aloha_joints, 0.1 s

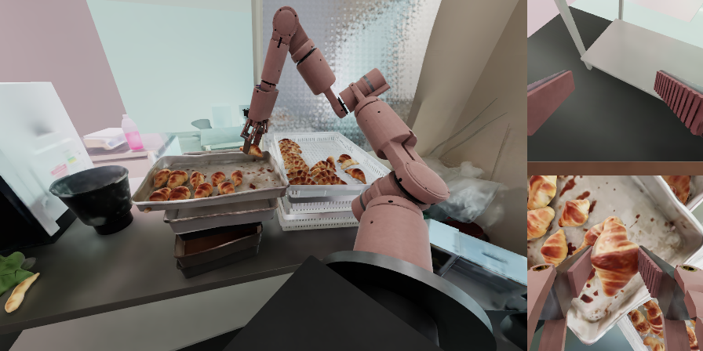R joints 29 36 30 -73 92 122 26, 474 -398 359, 31 8 -95, 24 -97 0, 45. L joints -80 -97 93 -99 19 43 -26, 570 467 -173, 73 4 -68, 3 -100 -2, 81. Torso joints 81. Base. Head -44 29. Camera 37 -34 567, 63 -61 -49, -70 -72 0
[-1.395, -1.696, 1.628, -1.725, 0.325, 0.747, -0.459, 1.00, 0.501, 0.635, 0.520, -1.266, 1.614, 2.135, 0.451, 0.56, 0.081, 0.000, 0.000, 0.000, -0.772, 0.499]

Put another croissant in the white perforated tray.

[-1.395, -1.696, 1.628, -1.725, 0.325, 0.747, -0.459, 1.00, 0.505, 0.640, 0.521, -1.260, 1.612, 2.138, 0.449, 0.54, 0.081, 0.000, 0.000, 0.001, -0.769, 0.497]
